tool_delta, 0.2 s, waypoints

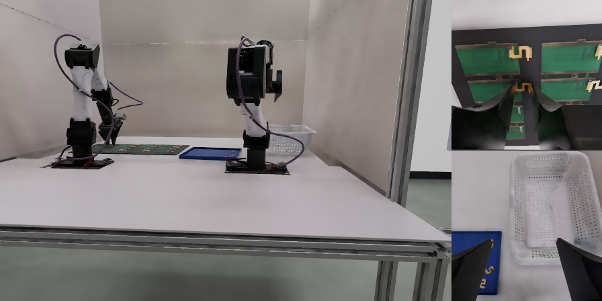R 149 -11 1114, 14 43 89, 99 0 -15, 94. L -558 199 1299, 5 91 41, 99 0 -13, 27. Camera 226, 0 18 98, 100 0 0

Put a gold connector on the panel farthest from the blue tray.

R500500500500500500499 L500500500500500500496
